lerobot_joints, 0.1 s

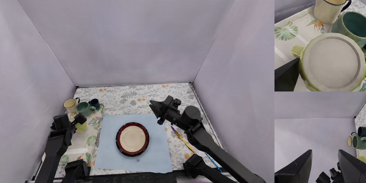R joints 31 48 37 11 -19 90, 247 -87 329, 64 77 0, 1 0 -100, 32. L joints 12 44 31 -29 -13 -29, 244 396 147, 66 36 -66, 64 -74 23, 69. Camera -71 -13 797, 66 -1 -75, -3 -100 -2
{"right_j1.pos": 31.1, "right_j2.pos": 47.8, "right_j3.pos": 36.5, "right_j4.pos": 11.5, "right_j5.pos": -19.2, "right_j6.pos": 89.8, "right_grip.pos": 37, "left_j1.pos": 12.2, "left_j2.pos": 44.5, "left_j3.pos": 30.7, "left_j4.pos": -28.5, "left_j5.pos": -12.5, "left_j6.pos": -29.0, "left_grip.pos": 80}

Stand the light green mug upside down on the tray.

{"right_j1.pos": 31.1, "right_j2.pos": 47.8, "right_j3.pos": 36.5, "right_j4.pos": 11.5, "right_j5.pos": -19.2, "right_j6.pos": 89.8, "right_grip.pos": 37, "left_j1.pos": 19.1, "left_j2.pos": 42.1, "left_j3.pos": 30.8, "left_j4.pos": -36.5, "left_j5.pos": -15.7, "left_j6.pos": -20.6, "left_grip.pos": 33}
